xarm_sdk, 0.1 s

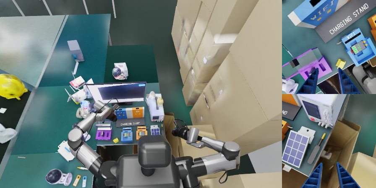R 362 -278 173, 52 25 -82, 43 -91 0, 26. L 452 255 235, 14 -10 -98, -55 -84 0, 35. Camera -94 36 1450, 55 -3 -83, -5 -100 0
right.set_servo_cartesian([361.6, -278.2, 172.9, -179.9, -35.1, 25.1])
right.set_gripper_position(221)
left.set_servo_cartesian([451.9, 254.5, 235.1, 179.9, -10.0, -33.2])
left.set_gripper_position(297)

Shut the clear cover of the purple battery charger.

right.set_servo_cartesian([361.6, -278.1, 173.0, -179.9, -35.1, 25.1])
right.set_gripper_position(218)
left.set_servo_cartesian([467.9, 312.1, 215.4, 179.8, -10.0, -18.8])
left.set_gripper_position(302)
